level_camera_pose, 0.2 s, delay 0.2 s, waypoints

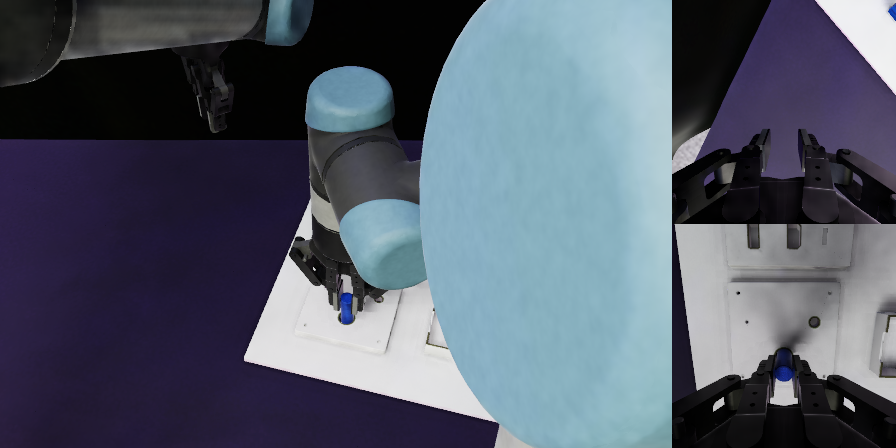R 12 656 481, 0 100 0, 97 0 -26, 15. L -167 585 734, 0 100 0, 49 0 -87, 26. Camera 713, 0 74 67, 100 0 0
R503664370500600500597500474015 L458646434500600500549500413026

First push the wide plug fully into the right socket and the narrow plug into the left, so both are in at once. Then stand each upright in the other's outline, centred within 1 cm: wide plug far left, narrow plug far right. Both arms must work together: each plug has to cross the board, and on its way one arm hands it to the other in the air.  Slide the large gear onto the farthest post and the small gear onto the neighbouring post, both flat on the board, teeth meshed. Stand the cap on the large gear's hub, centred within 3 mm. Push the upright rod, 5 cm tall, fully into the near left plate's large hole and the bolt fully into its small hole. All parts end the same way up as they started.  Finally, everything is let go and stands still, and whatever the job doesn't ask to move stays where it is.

R503664370500600500596500473029
